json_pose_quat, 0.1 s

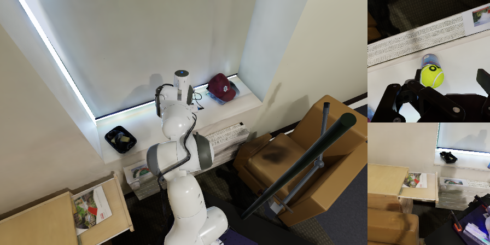R 349 -555 298, 1 -1 -100, 83 56 0, 90. Camera -12 126 1253, 28 -54 -80, -89 -45 0
{"arm": {"position": [0.349, -0.555, 0.298], "rotation": [0.007, 0.471, 0.882, -0.003], "gripper": 0.090}}

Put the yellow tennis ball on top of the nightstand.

{"arm": {"position": [0.360, -0.621, 0.277], "rotation": [-0.001, 0.493, 0.870, -0.002]}}
